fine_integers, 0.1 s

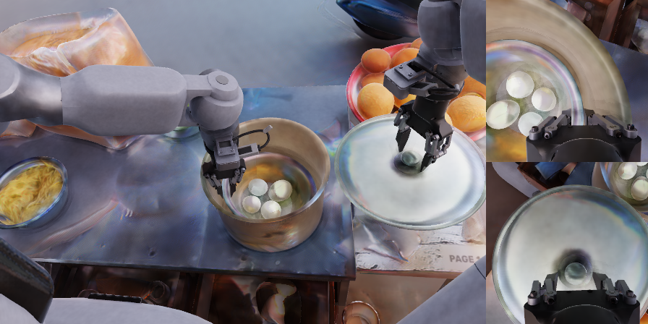R 479 -375 236, -2 3 -100, 82 57 0, 55. L 477 9 97, -4 13 -99, -31 94 13, 19. Camera 1 -205 856, 59 19 -78, 12 -98 -15
47907,-37479,23632,-14346,-27577,-249,5521,47685,921,9684,4861,-30752,-2046,1856

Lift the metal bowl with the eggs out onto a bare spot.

47903,-37490,23619,-14342,-27576,-243,1428,47697,845,10670,4886,-30927,-1203,0
